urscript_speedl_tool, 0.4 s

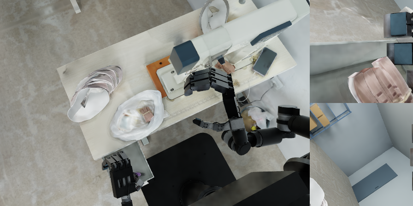R 128 765 205, -94 31 -16, 23 21 -95, 80, tips -112 -54 138, -135 -143 137, -110 -163 136, -85 -182 129. L -182 1270 39, -47 86 17, -66 -48 58, 33, tips -113 61 134, -117 120 117, -81 126 126, -54 139 121. Camera 1211, 0 96 28, 100 0 0

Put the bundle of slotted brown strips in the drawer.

speedl(in_tool([0.000, 0.000, 0.000, 0.00, 0.00, 0.00]), a=5) # right
rq_move(77) # right
set_thumb([0.000, 0.000, 0.000]) # right
set_index([0.000, 0.000, 0.000]) # right
set_middle([0.000, 0.000, 0.000]) # right
set_ring([0.000, 0.000, 0.000]) # right
speedl(in_tool([0.000, -0.011, 0.014, 0.00, 0.00, 0.00]), a=5) # left
rq_move(138) # left
set_thumb([0.002, 0.003, -0.002]) # left
set_index([-0.005, 0.012, 0.035]) # left
set_middle([-0.029, 0.040, 0.019]) # left
set_ring([-0.034, 0.049, 0.016]) # left
